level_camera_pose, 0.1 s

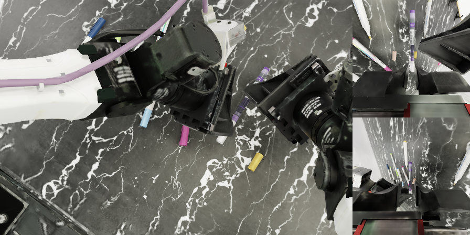R 121 672 166, -28 70 65, 63 65 -43, 38. L 64 688 127, 67 74 -1, 68 -62 -40, 13. Camera 760, -2 98 19, 100 2 0
R530668292472570565563565457038 L516672282567574499568438460013

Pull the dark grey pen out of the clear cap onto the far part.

R529671292472571565562565455038 L518670282570571497564435458000
